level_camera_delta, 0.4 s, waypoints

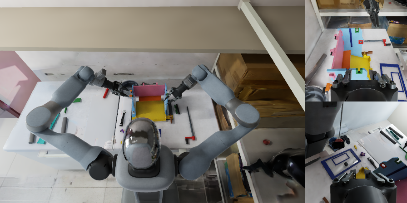R 77 885 591, -68 69 -25, -65 -39 66, 22. L -182 880 668, 74 67 3, 2 2 -100, 46. Camera 1177, -1 83 56, 100 1 0

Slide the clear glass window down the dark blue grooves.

R500500500500500500501 L479549451499503502501
